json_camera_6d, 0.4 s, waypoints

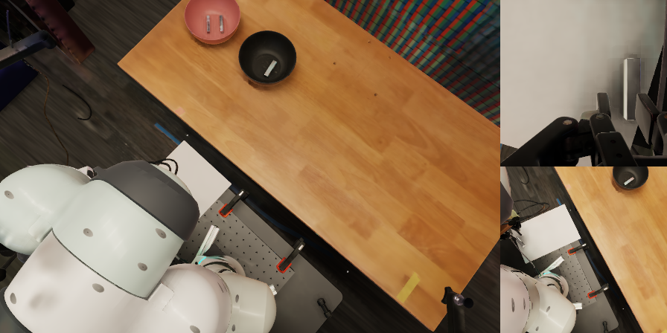R -330 147 961, 29 34 90, -43 88 -19, 22. Camera 1006, 0 -20 -98
{"arm": {"position": [-0.330, 0.147, 0.961], "rotation": [0.853, 0.334, -0.402, -0.434, 0.881, -0.189], "gripper": 0.022}}

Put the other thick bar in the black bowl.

{"arm": {"position": [-0.332, 0.171, 0.997], "rotation": [0.861, 0.339, -0.380, -0.447, 0.861, -0.243], "gripper": 0.022}}
